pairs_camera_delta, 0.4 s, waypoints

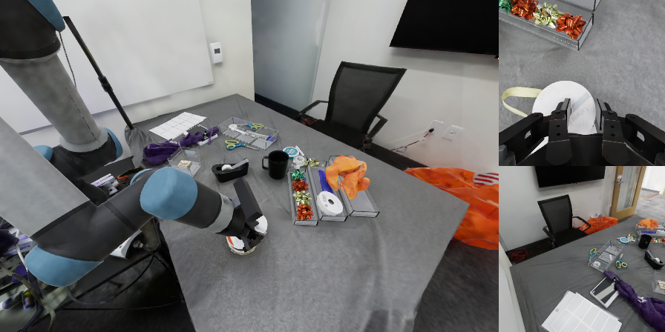R 17 174 462, 51 48 71, 34 65 -68, 31. Camera 537, -6 -74 -67

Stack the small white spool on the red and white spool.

position x=-25 y=+7 z=-1 rotation rx=+0.1 ry=-0.2 rz=+0.3 grip=-31
